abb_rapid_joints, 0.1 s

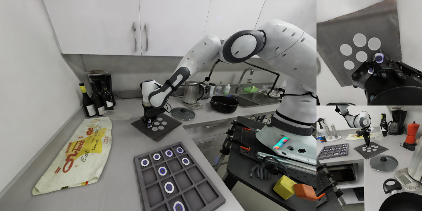R joints 14 60 1 -81 -2 140 40, 687 185 17, 0 0 -100, 40 91 0, 35. Camera 299 654 498, 49 -74 -46, -83 -56 2
MoveAbsJ [14.2,59.6,1.0,-80.8,-2.3,140.3,40.4], vmax, fine, tool0;
g_MoveTo 35.5;

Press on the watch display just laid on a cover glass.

MoveAbsJ [14.3,59.7,0.9,-80.5,-2.4,140.2,40.5], vmax, fine, tool0;
g_MoveTo 0.1;
